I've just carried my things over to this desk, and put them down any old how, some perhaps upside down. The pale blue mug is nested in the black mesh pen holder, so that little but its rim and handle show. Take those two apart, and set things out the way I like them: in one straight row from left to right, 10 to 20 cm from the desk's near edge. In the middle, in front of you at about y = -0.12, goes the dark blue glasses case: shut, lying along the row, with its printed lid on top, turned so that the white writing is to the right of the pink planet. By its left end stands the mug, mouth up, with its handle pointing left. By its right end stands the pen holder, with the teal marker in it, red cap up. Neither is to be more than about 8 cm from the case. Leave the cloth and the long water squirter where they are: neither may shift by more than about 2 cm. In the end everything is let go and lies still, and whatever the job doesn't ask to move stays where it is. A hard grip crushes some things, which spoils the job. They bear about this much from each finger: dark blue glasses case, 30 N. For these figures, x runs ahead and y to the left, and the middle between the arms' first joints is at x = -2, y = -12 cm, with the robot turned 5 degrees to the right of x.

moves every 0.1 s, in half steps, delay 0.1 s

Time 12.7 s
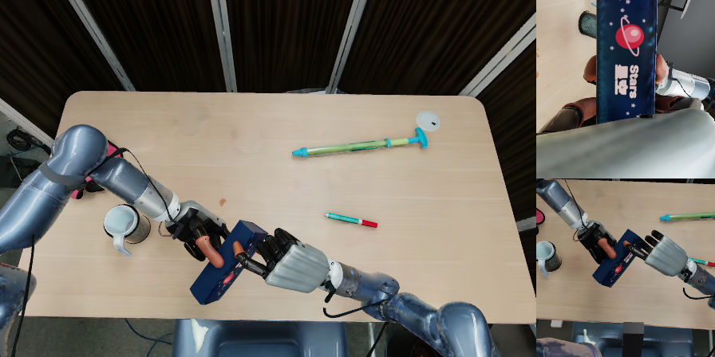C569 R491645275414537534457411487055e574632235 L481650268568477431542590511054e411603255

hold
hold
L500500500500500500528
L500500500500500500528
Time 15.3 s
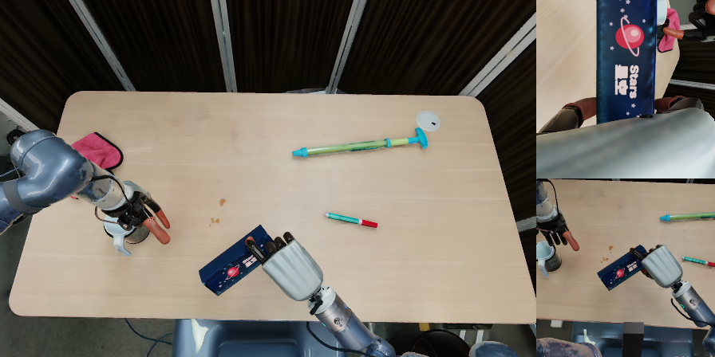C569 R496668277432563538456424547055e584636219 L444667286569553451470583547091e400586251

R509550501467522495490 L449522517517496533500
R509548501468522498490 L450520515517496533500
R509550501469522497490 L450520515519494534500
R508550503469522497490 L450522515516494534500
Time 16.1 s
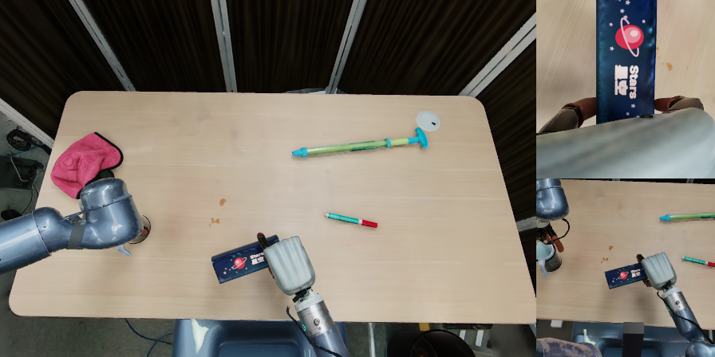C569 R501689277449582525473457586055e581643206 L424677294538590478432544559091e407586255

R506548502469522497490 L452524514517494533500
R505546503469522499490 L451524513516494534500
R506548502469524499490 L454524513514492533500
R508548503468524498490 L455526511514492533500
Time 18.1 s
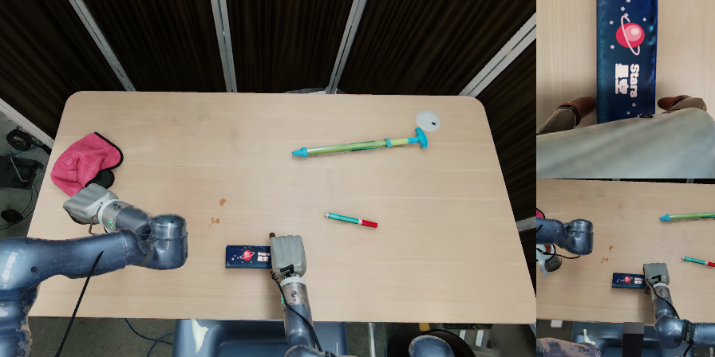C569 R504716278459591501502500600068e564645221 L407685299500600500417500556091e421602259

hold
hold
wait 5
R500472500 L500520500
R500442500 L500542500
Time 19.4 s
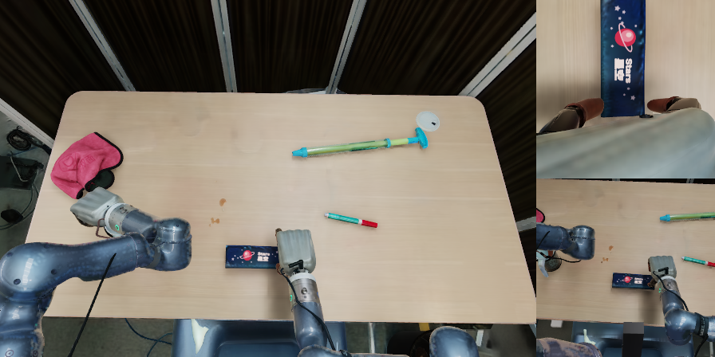C569 R509703280459591501502500600046e572640225 L406693299499600501417499556091e423607258

R533478507 L501512498
R550474511499502502500 L500512500
R567468517 L501516498
R541478510 L501512498
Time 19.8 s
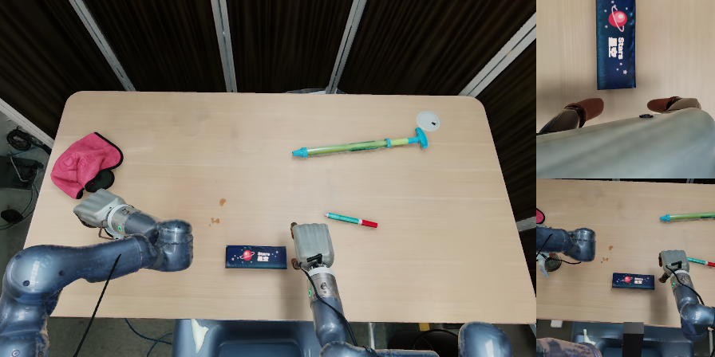C569 R518697282459591502504500600046e580634227 L407695299499600501417499556091e424609258

R541478510501502503500 L501506498499500497460
R550472511 L500502500498500499460
R566466516500504500500e553442499 L500500500500500500483
R541478510e534458503 L500502500501500498483
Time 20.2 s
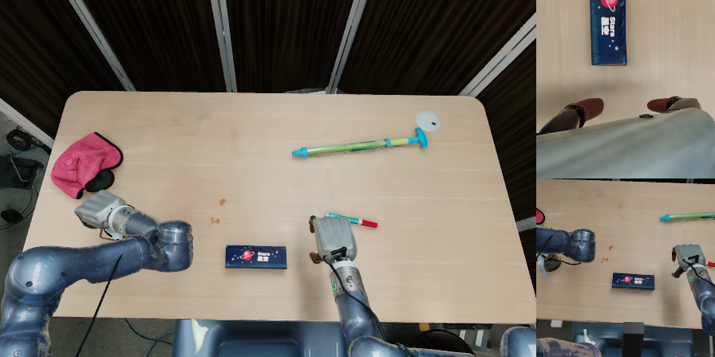C569 R529692285458591503505499600046e590626225 L406696299500600500417500556075e424610257

R541478510499500502500 L501502498500500500483
R550474511500500504500
R567470517502504501500
R542480508
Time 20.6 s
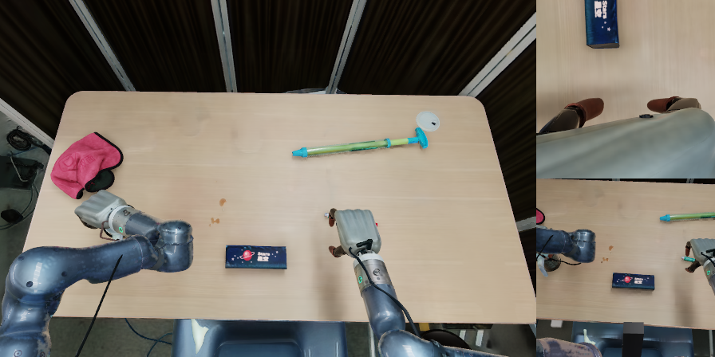C569 R538687287457590503507499600046e597618224 L406696299500600501417499556075e424610257

R543484507
R554484509498502503500
R571482512
R548488507
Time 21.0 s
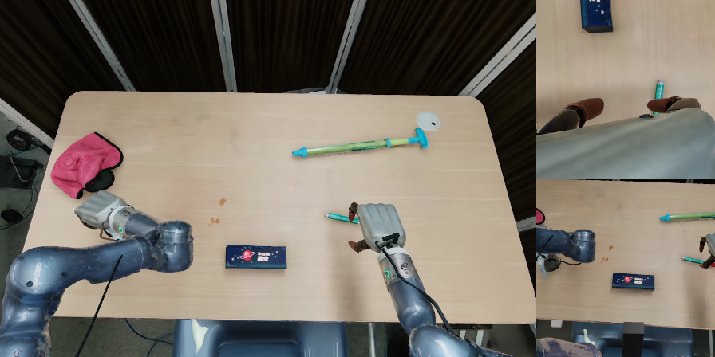C569 R551683289456590504509500600046e604608219 L406696299499600500417499556075e424610257

R543510499500502500500
R550530497501504503500
R561538494
R544542491500502500500
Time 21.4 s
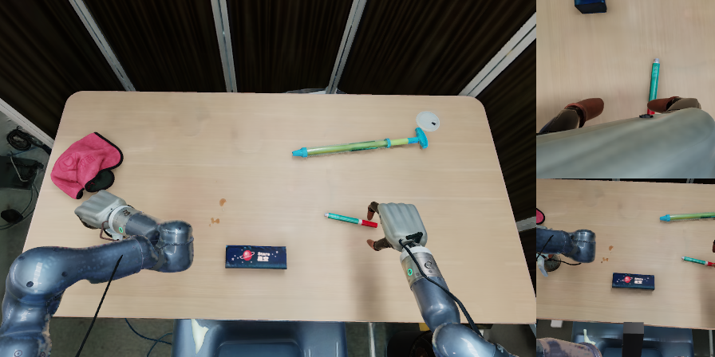C569 R562686290455589506511499599046e608605213 L406696299499600500417499556075e425610257

R529544488502502501500
R511528490e498514492
R500510496e500498507
R498498503
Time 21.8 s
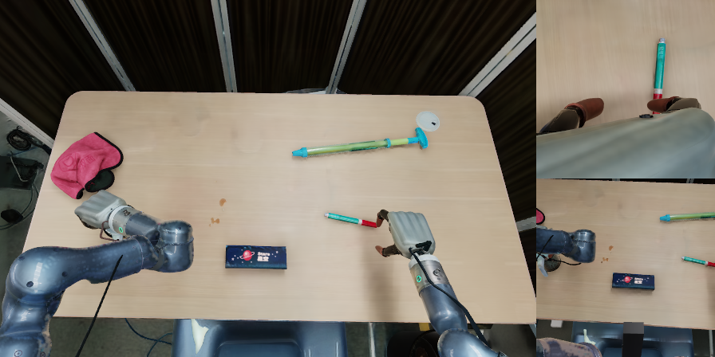C569 R567693288454589507514500599046e608608208 L406696299499600500417499556075e425610257

hold
hold
L500480500
L500462500
L496436507
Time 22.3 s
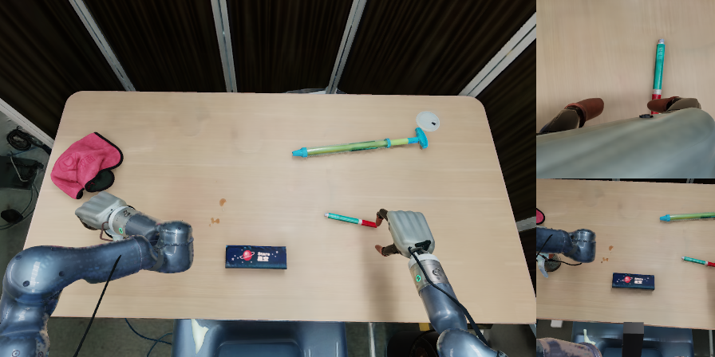C569 R567693288455589507513499599046e608607209 L407695298500600499417501556075e424608258

L493424507
L493442507
L493450507
L497452505
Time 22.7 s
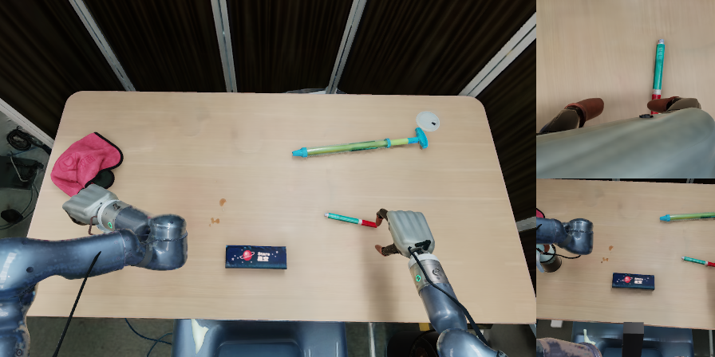C569 R567693288455589507513499599046e608607209 L407684298500600499417501556075e420601259

L495450508
L496458507
L496468507
L496474507
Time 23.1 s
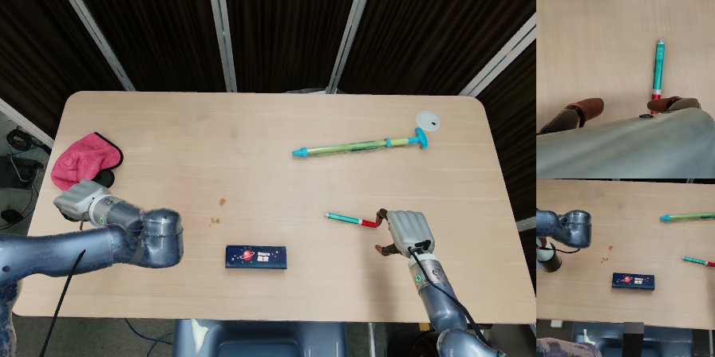C569 R567693288455589507513499599046e608607209 L407676298500600499417501556075e418596259

L495476504
L495478504
L495478504
L497478505
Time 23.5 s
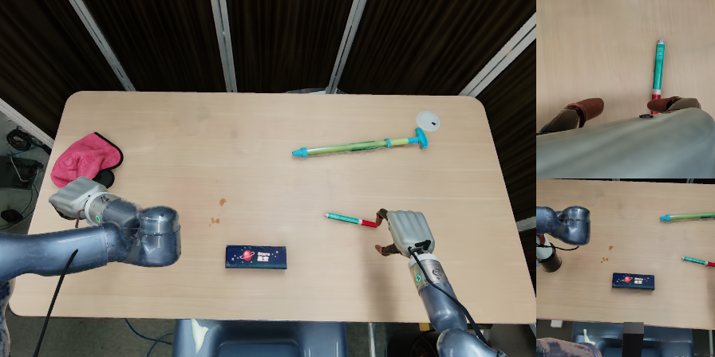C569 R567693288455589507513499599046e608607209 L407673298500600499417501556075e417594259

L497478505
L497482505
L495488504
L495492504
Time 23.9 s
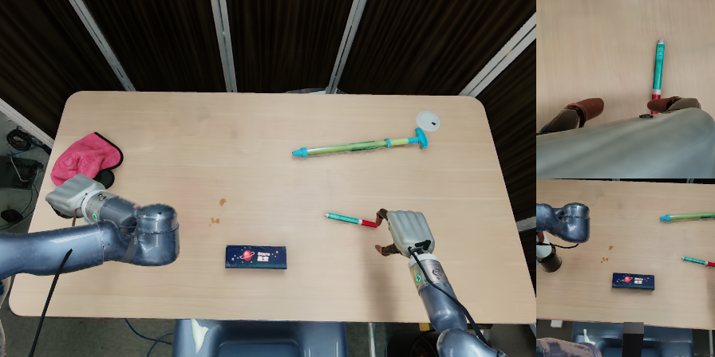C569 R567693288455589507513499599046e608607209 L407671299500600499417500556075e417592259

L495494504
L495494504
L495494504
L498496503
hold
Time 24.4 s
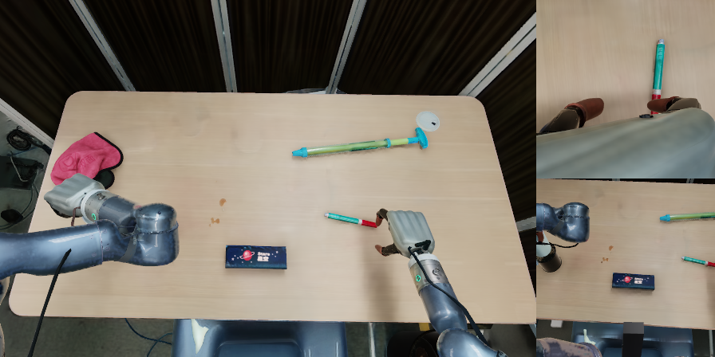C569 R567693288455589507513499599046e608607209 L407670299500600500417500556075e417592259

Le502490501
Le502490501
hold
hold
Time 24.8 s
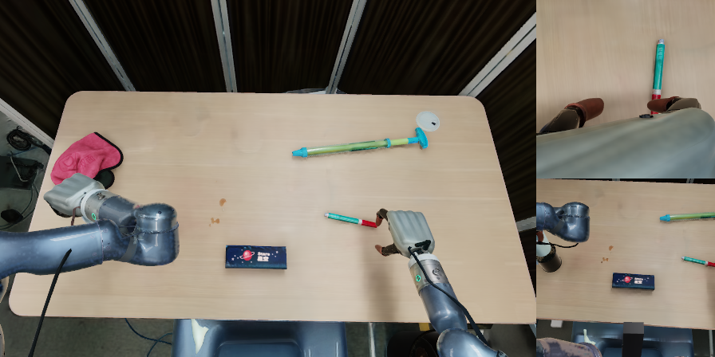C569 R567693288455589507513499599046e608607209 L407670299500600500417500556075e417591260

hold
hold
L509498501498510499490
L517496504500518500490
L524496506500528500490
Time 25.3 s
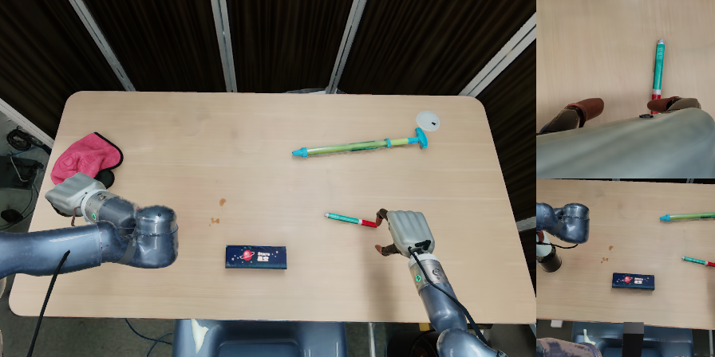C569 R567693288455589507513499599046e608607209 L408670299500600500420500560075e417590260

L532498506500534500490
L534496506500536500490
L534496506500538500490
L534496506500538500490
